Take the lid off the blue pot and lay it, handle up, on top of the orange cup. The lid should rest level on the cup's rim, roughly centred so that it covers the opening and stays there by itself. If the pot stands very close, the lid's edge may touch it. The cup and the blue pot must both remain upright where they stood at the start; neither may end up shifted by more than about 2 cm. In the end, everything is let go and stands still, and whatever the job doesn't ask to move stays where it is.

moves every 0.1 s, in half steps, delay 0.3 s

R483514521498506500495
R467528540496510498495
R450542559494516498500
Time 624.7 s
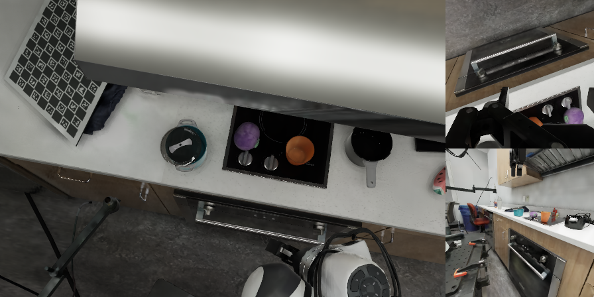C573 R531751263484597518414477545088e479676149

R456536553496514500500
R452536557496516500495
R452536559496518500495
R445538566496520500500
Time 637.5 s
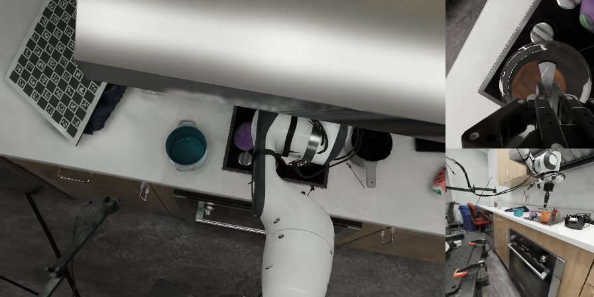C573 R545787336496600495464503593012e513692228

R516502501
R512500503
R510500503
R508500501
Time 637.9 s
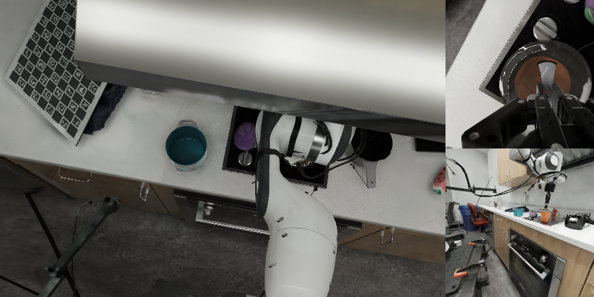C573 R547788336496600495464503593012e514693228

R508500501
R508500501
R506500500
R504500502
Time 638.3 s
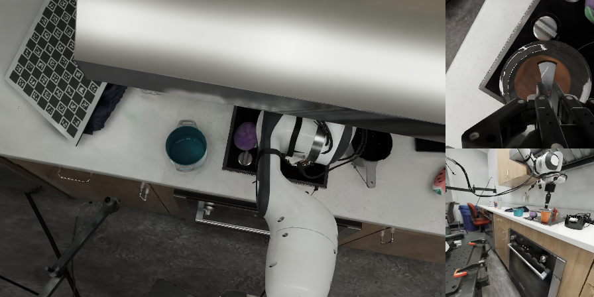C573 R548788336496600495463503593012e514693228

hold
hold
hold
hold
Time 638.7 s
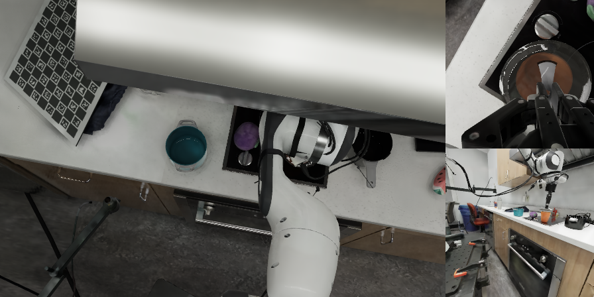C573 R549788336495600495462502592012e514693228

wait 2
R498510498
R498516498
R498522498
R498524498
R498520496
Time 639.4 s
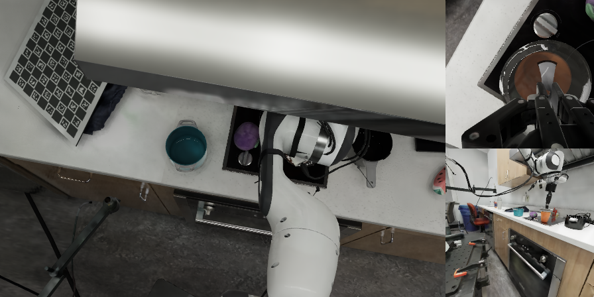C573 R549788337495600496462502592012e514694228

R498518496
R498516494
R498512494
R498508494
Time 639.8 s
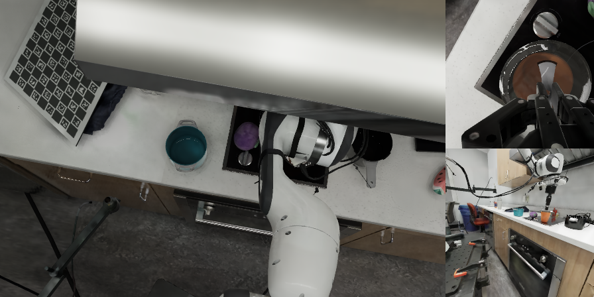C573 R549791337495600496462502592012e515694229

R498504494
R498502494
R500500494
R500498496
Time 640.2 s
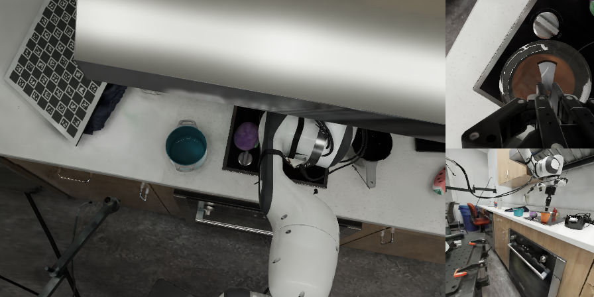C573 R549793337495600496462501592012e515695229

R500498496
R500498496
R500498496
R500498496
R498498496
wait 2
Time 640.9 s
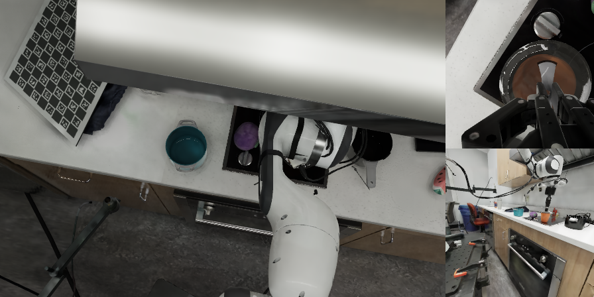C573 R549793337495600496462502592012e515695229

hold
hold
hold
hold
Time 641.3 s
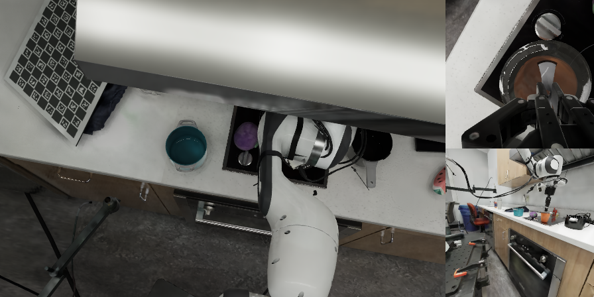C573 R548793336495600496462502592012e515694229

hold
R502500502498502500520
R502500502498502500520
R502500502498502500519
R500500502498502500509
hold
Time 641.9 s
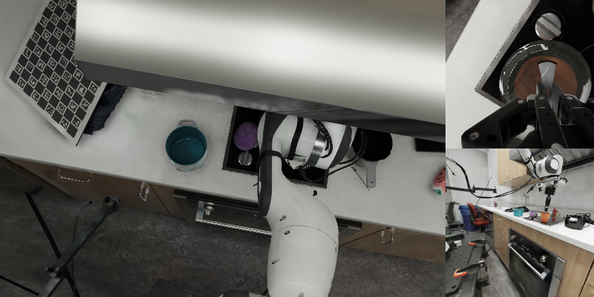C573 R548793336495600496462502592012e514694229

hold
hold
hold
hold
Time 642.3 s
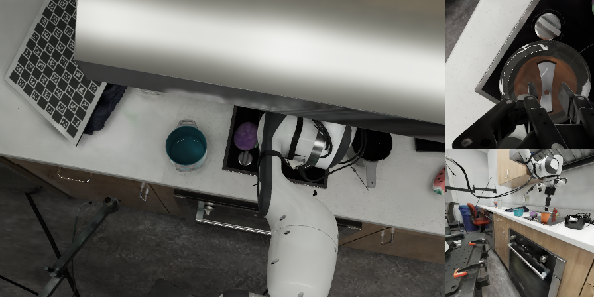C573 R548793336495600496462502593031e514694229

hold
R502502504
R502480504500500500531
R502460504500500500531
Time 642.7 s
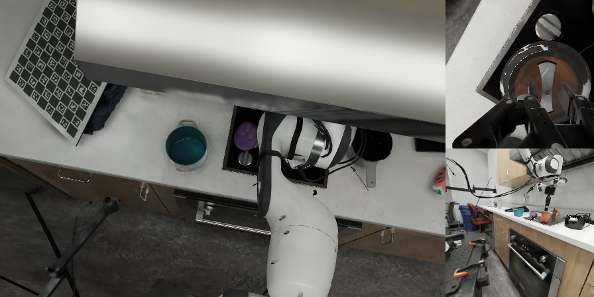C573 R548793336495600495463503593031e514694229

R502424502500500500540
R500396500500500500540
R498414498502500500534
R496442496502498502525
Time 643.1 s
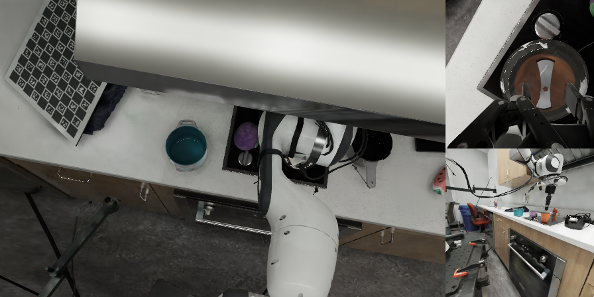C573 R549790337495600495463503593049e514694229

R494476496502498502516
R494496496500498502506
R494502496
R494502496
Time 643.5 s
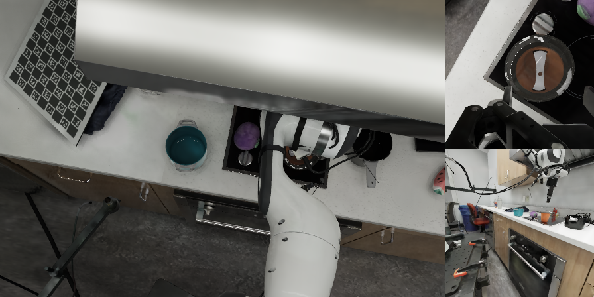C573 R549778337496600495463503593085e513693227

R494502496
R496502496
R496502496
R496502496
R496500498
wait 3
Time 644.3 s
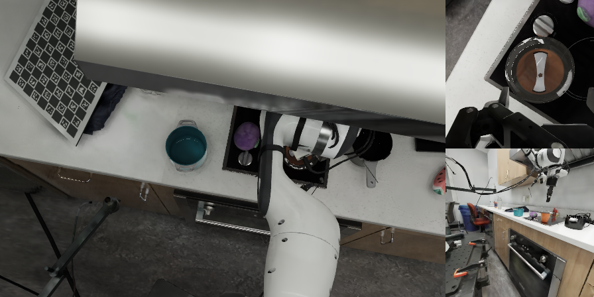C573 R549778337496600495462503593088e513692227

hold
hold
hold
hold
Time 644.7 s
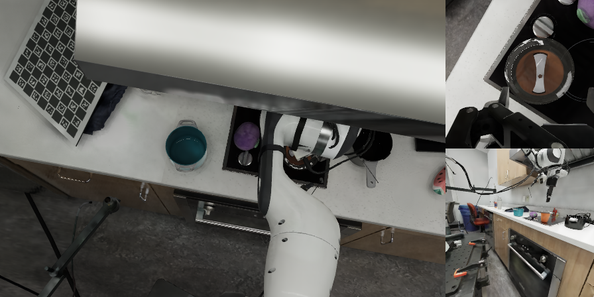C573 R549778337495600495462503592088e513692227

hold
hold
hold
hold
hold
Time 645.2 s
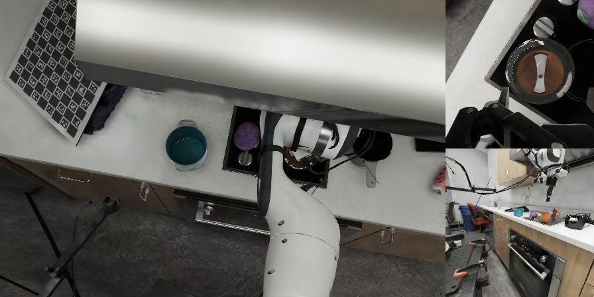C573 R548778336495600495462503592088e513692227

hold
hold
hold
